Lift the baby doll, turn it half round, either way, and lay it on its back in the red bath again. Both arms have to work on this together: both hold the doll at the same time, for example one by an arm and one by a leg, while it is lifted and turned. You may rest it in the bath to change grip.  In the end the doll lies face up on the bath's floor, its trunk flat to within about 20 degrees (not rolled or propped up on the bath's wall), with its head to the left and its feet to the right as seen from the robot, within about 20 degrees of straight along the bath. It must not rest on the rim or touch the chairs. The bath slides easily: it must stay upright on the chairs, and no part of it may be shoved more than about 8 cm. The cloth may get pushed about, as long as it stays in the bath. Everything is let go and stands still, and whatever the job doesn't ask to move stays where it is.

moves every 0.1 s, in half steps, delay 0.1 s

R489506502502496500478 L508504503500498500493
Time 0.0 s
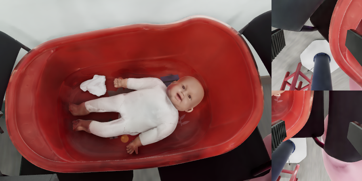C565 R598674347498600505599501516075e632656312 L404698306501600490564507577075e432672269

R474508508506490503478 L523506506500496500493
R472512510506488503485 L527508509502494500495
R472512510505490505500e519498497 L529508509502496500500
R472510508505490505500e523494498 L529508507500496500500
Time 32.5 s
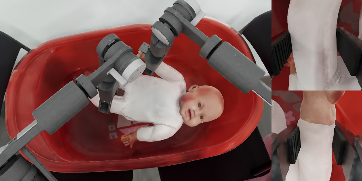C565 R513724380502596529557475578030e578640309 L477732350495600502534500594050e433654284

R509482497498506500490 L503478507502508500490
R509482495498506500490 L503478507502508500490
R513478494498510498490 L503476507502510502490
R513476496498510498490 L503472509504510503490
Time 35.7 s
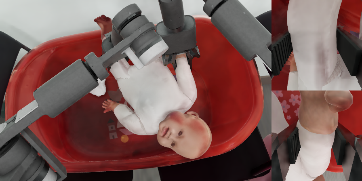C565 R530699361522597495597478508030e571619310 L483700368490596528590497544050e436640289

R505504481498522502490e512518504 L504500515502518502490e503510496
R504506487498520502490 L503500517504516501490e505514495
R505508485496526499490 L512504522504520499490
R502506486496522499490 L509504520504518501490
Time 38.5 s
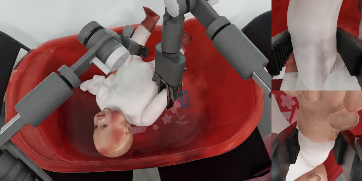C565 R518719344501597474558479422030e573636308 L497716388529586542590490458050e426652285

R491522490498514500490 L502520500503510496490
R488524490498514500490 L502522502503510496490
R488524488500514500490 L502526500503510496490
R488526488500514500490 L502524500503510496490
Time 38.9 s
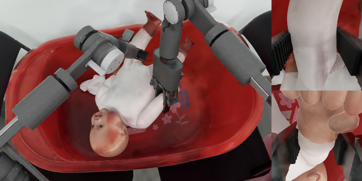C565 R515724342498597474550479416030e574639307 L498720388535584542586488451050e425654284

R495518493500508500490e504508499 L500516498500506498490
R493516491498510500490 L500516498500506498490
R493522495500512498490 L504518501503510496490
R489524490500514498490 L500524500505510497490
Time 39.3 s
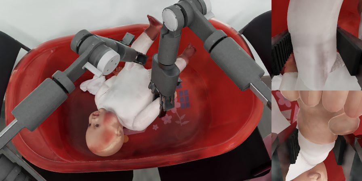C565 R513727341496597474544479413030e575642307 L499723388539582541583487446050e424655283

R488524490500514500490 L500524498503510496490
R488526490500514500490 L503524496503510496490
R493518491500510500490 L500516498502506498490
R493518491500510498490 L500516498502508498490
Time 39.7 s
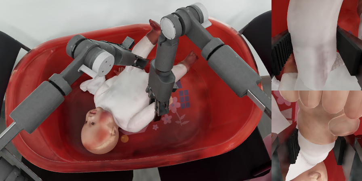C565 R510731339494597475535479409030e574646305 L500728387544581540579486440050e424657282

R489524492500512498490 L503518496503510496490
R486524489500514500490 L501522496503510496490
R488524488500514500490 L503522496503510496490
R489526490500514500490 L503522496504510499490
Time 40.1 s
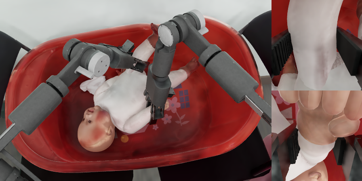C565 R507736338492597477527480406030e574649303 L501731386549579537574486434050e423658281

R491520490500510500490 L501518496502508498490
R491520490500510498490 L501516494502508498490
R489524490502512498490 L503516496505510497490
R488524490502514500490 L501520494505510497490
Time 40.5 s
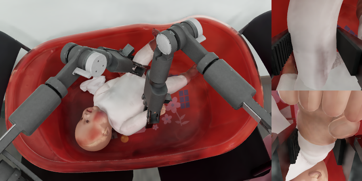C565 R505740337490597479518481404030e574652301 L502735386553576536569486429050e423659281

R488526490502512500490 L501520492505510497490e492496501
R488526490502512500490 L501522492505510497490e493494503
R489522490500512500490e507508497 L497520495502508498490
R489520490502512500490e509510497 L499516494502508498490
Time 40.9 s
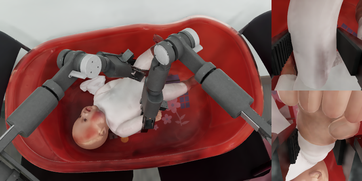C565 R502745334487597480510482402030e575656299 L503740383558574534563486424050e423659280

R491522492504512499490 L501514492504510499490
R489524490504512499490 L501516492507510497490
R488524490502514500490 L501516492507510497490
R488524490502514500490 L500518490505510497490
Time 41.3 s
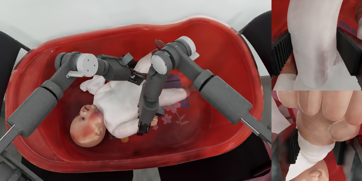C565 R499749333485598485500485401030e576659298 L504742382562571533558487419050e424660280

R493518491502510500490 L501512494504508499490
R499516492500504498490 L501512496
R505520493 L499516496
R503520492501498496490 L497518493502502498490e496498501
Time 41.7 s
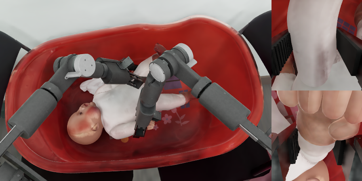C565 R497752332485598487494486401030e575661296 L504744381563570532555488417050e425660280

R503520494 L497516495e494498501
R503516494501498496490 L492518497
R503514494 L498514498
R503514494 L499512496
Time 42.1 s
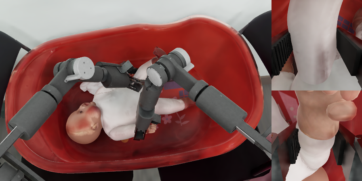C565 R498755331487598487493486401030e574661295 L504748380564570532555487417050e425660280

R503512494500496498490 L498510498
R503510494e497492506 L496510497502502498490
R503510494500498498490e499492506 L498510498
R508510501 L496510497
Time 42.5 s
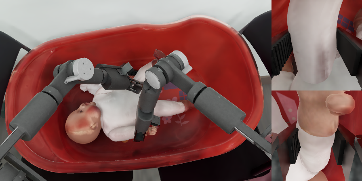C565 R498757331488599488493487401030e574660295 L504749379565569532554487417050e426661280

R502508498 L498508498
R503508496500496498490 L498508498
R503506496 L498506500e493494505
R503506496 L498506500e493494505
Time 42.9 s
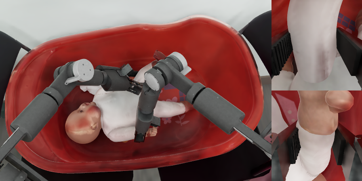C565 R499759331489599488493487401030e573659295 L505751379566568532554487417050e426661280

R502506498500498498490 L494506499
R502506498 L496506499
R503504496 L496506499
R503506496 L498504500
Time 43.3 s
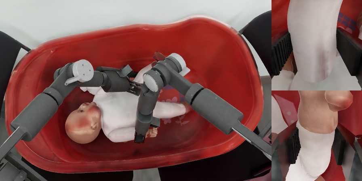C565 R498760330490599488493487401030e572659295 L505751378566568532554487417050e427660280

R502508498500496498490 L498506500
R502506498 L498506500502502500490
R503504496 L498506498
R503506496 L496504499e490500500
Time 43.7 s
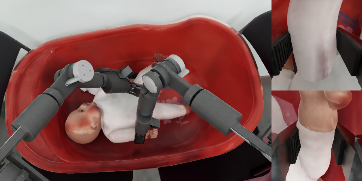C565 R499761330491599488493487401030e572659295 L505752378566568532554486417050e427660280

R503506496 L496504499
R502504498 L496504501
R502502498 L498502502
Le490502498
